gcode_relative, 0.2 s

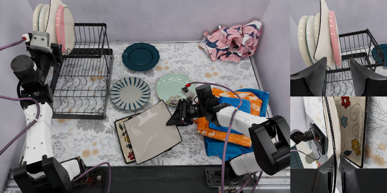R 206 -64 102, 13 84 -52, 10 -53 -84, 9. L 392 364 382, 99 -9 8, -8 -98 -17, 43. Camera -185 18 964, 52 2 -86, 0 -100 -2

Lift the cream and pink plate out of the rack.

T1 G91 G1 X-2.0 Y2.4 Z-1.9 A0.0 B0.1 C0.1 S0.0
T2 G91 G1 X5.9 Y2.0 Z-2.8 A-0.4 B0.5 C0.0 S42.5
